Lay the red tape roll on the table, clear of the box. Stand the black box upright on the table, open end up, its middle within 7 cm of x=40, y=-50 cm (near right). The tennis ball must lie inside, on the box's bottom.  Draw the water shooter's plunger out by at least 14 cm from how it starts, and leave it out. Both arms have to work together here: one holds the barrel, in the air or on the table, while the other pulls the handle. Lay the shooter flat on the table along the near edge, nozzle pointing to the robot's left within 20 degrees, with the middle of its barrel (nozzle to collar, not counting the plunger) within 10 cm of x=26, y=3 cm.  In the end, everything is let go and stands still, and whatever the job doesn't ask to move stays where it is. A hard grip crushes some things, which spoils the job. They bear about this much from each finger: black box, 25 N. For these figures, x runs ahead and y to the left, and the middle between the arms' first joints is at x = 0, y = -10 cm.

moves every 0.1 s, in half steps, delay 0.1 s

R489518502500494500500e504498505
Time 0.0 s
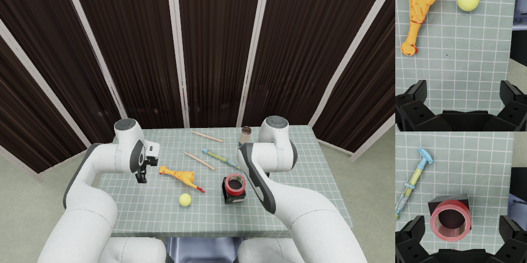C551 R566710361502600500501500400085e563626242 L440712362499600499499499400085e438626245

R466560503499480502500e512490521
R437612500499466502500e522484539
R425638490501460503500e524480550
R431622480501462503500e520484545
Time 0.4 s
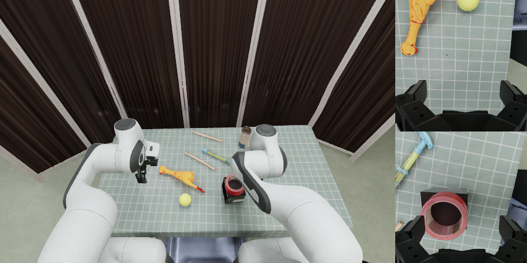C551 R558725360501600500519499402085e566624246 L440712362499600499499499400085e438626245

R458574481501474503500e510490528
R485526494501490503500e503496514
hold
R502498501
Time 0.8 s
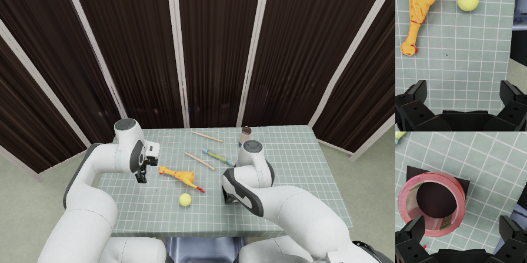C551 R550739357500600500533500406085e568622252 L440712362499600499499499400085e438626245

hold
hold
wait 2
R500510500500500500460
R500520500500500500460
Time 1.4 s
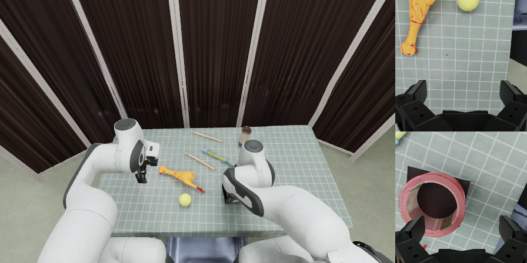C551 R550739357500600500533500406083e568622252 L440712362499600499499499400085e438626245

R499540502500500500463
R498552503500500500473
R498558503500500500482
R498554503500500500492
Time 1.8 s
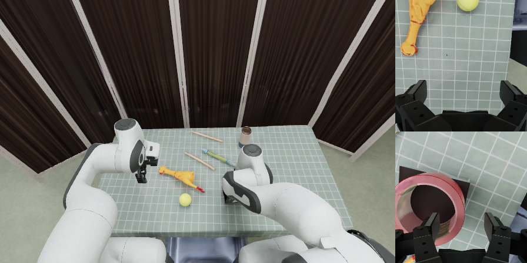C551 R550747357500600500533500406048e567621258 L440712362499600499499499400085e438626245

R499532502
R501526503
R501526503
R499530502
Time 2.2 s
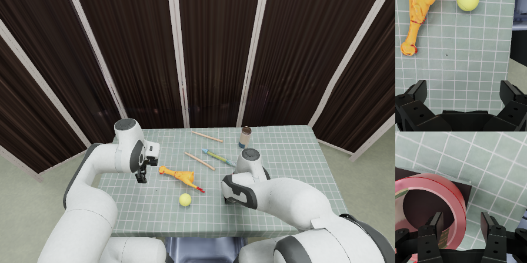C551 R550753357500600499533500406044e566619265 L440712362499600499499499400085e438626245

R501522503502500501460
R499510504502500501460
R500506500500500500460
R500504500500500500469
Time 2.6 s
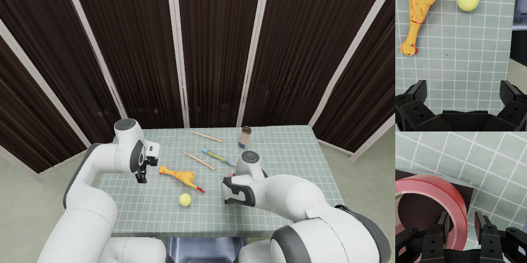C551 R550757357500600500533500406026e565619269 L440712362499600499499499400085e438626245

R499500502501500498479
R499498502501500498486
R499482502501500498486
R501466503500500500486
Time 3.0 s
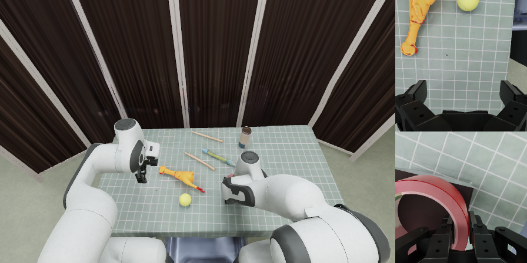C551 R550757357500600500533500406014e565619269 L440712362499600499499499400085e438626245

R502470501
R502488501
R500504500
R501502503
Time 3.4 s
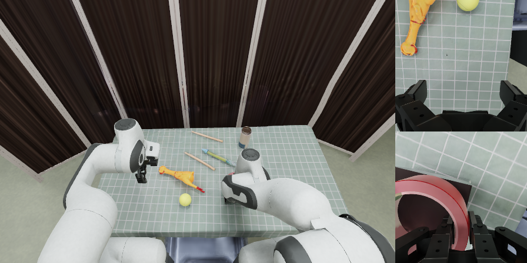C551 R550753357500600499533499406014e566619265 L440712362499600499499499400085e438626245

hold
hold
hold
R508500510
R516500519
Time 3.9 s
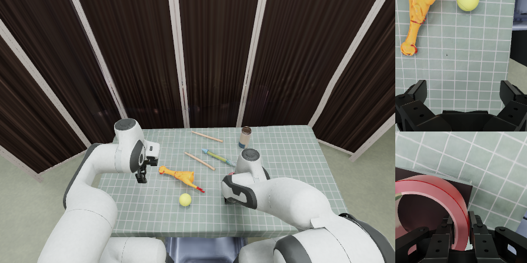C551 R550753357500600500533500406014e566619266 L440712362499600499499499400085e438626245

R532502534
R539502542
R543502544
R541500543
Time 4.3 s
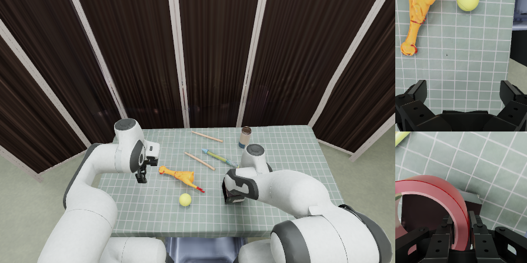C551 R556753364500600500533500406014e565619272 L440712362499600499499499400085e438626245

R539500542
R540500544
R540502544
R540500544
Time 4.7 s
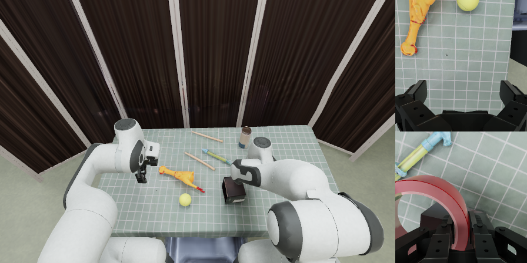C551 R565753373500600500533500406014e566618280 L440712362499600499499499400085e438626245

R539500542
R539500542
R539504542
R538506543
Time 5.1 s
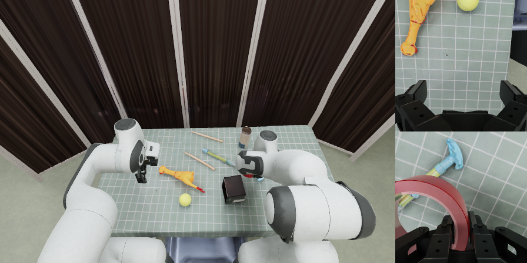C551 R573753382500600500533500406014e566619288 L440712362499600499499499400085e438626245

R537512542
R536514539
R536520539
R535524541
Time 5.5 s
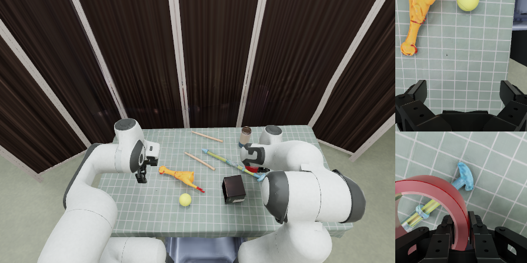C551 R581756390500600500533500406014e567621298 L440712362499600499499499400085e438626245

R533530540
R532532539
R531532536
R531530536
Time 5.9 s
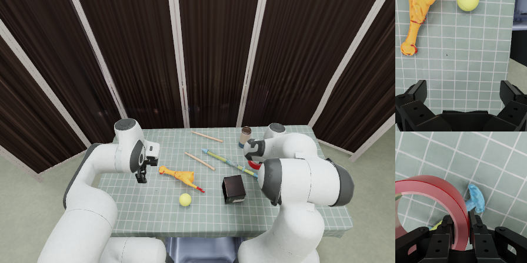C551 R588762398500600500533500406014e568625309 L440712362499600499499499400085e438626245

R531532536
R532532539
R530532538
R530532538
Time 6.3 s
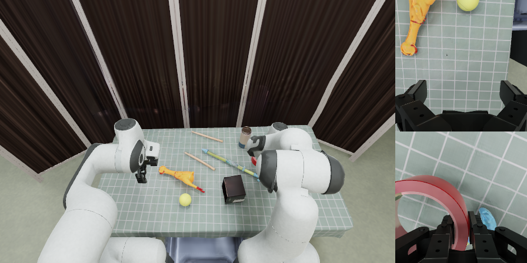C551 R595768405500600500533500406014e569630319 L440712362499600499499499400085e438626245

R526538533
R523544530
R511546520
R500542510
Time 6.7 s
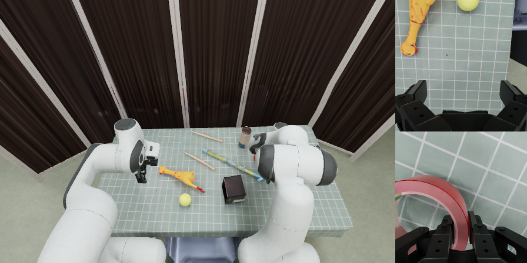C551 R601777411500600499533499406014e572637328 L440712362499600499499499400085e438626245

R496526502
R497514501
hold
R497502501
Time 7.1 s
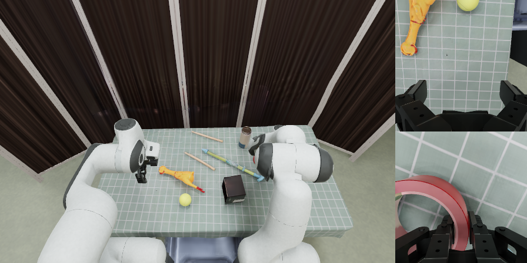C551 R601781411500600500533500406014e572640331 L440712362499600499499499400085e438626245

R497500501500500500540
R496500502500500500540
R497478501500502500540
R498458499500502500536
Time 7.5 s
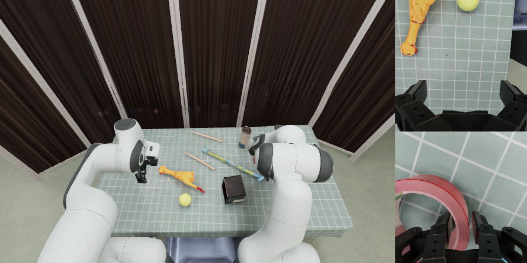C551 R601781412500600500533500406030e572639330 L440712362499600499499499400085e438626245

R499418497500500500527
R500396493500500500518
R500388493498500499509
R500394493
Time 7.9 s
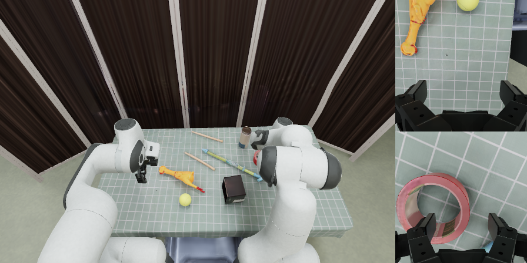C551 R601764412500600501533501406061e571632322 L440712362499600499499499400085e438626245

R499422494
R499444497
R501478496
R502494497
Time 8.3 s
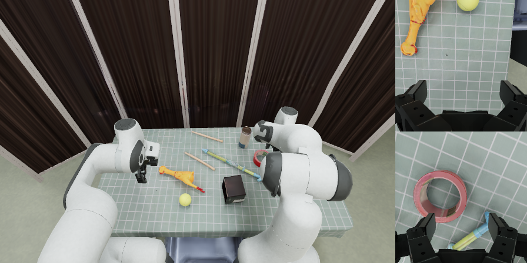C551 R601749412500600501533501406061e570627313 L440712362499600499499499400085e438626245

hold
hold
hold
hold
R471500492497490498500e493496493
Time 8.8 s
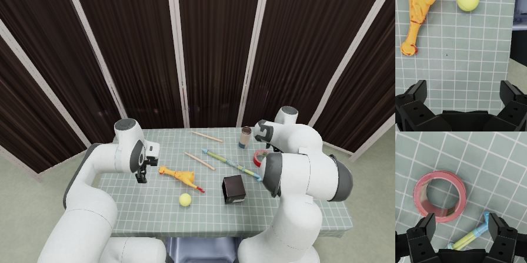C551 R601749412500600500533500406061e570627313 L440712362499600499499499400085e438626245

R403504472492462494500e477488477
R316506437485428490500e459476450
R266506395482402483500e451468423
R275504361484388474500e458468406
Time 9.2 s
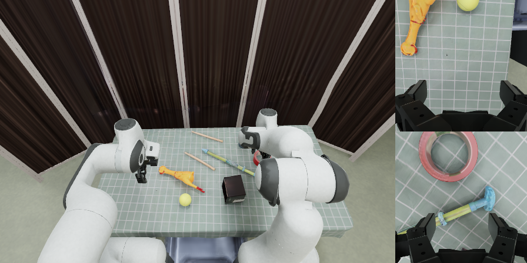C551 R575750403507600493567490426061e565624307 L440712362499600499499499400085e438626245

R317504346487386469500e472474399
R367504351490396469500e485480405
R422502384495418472500e494488423
R466502433498450482500e500494454
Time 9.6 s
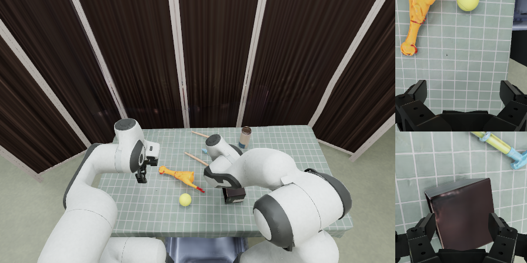C551 R539752373532595500595468497061e559619289 L440712362499600499499499400085e438626245

R493500478500482493500e502498482
R506498502
R504498505
hold
